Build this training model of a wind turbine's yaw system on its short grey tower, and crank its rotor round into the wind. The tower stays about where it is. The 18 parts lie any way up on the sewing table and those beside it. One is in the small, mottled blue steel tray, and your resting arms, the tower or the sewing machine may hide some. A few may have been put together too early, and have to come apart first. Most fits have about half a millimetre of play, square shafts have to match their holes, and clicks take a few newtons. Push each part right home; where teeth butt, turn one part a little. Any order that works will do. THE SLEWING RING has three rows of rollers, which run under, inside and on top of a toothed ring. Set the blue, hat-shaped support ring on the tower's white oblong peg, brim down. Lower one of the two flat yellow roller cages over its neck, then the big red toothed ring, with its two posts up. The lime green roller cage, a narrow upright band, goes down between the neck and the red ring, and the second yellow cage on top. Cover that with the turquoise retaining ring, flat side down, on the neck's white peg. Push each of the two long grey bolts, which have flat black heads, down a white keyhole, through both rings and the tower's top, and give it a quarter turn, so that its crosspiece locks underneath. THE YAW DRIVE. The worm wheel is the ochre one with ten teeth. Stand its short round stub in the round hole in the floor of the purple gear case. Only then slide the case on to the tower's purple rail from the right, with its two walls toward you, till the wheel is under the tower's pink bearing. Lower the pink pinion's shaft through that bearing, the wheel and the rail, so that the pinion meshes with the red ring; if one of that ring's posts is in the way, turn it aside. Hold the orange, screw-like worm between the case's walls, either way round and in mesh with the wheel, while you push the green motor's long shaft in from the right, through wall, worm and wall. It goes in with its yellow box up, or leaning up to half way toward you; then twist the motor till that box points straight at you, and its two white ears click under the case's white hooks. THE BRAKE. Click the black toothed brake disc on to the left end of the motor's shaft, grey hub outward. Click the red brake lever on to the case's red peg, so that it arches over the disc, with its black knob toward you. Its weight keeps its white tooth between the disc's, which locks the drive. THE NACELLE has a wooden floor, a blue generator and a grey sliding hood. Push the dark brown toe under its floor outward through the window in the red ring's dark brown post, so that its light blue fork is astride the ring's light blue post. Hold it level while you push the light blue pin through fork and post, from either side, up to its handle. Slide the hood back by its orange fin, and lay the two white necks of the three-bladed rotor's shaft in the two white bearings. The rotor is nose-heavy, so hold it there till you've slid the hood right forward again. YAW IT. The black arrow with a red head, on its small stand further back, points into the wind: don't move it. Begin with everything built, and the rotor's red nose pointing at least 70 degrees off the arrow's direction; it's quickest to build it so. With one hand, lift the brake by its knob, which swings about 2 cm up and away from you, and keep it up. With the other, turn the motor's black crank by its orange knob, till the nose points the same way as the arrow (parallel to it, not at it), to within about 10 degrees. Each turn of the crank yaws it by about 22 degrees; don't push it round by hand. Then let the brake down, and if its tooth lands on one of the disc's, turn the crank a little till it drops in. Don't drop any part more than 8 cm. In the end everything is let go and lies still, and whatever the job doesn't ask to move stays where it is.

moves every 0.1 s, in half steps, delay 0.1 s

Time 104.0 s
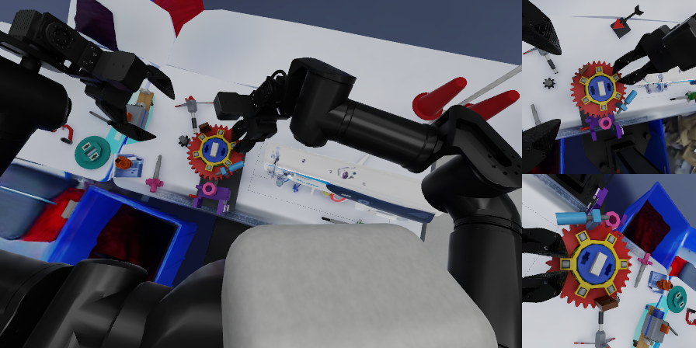C578 R477668308451586487475500597019e577597269 L445636312537592490462505408092e376596249

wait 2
R499504498
R499506498
R500508500
R500506500
R500506500
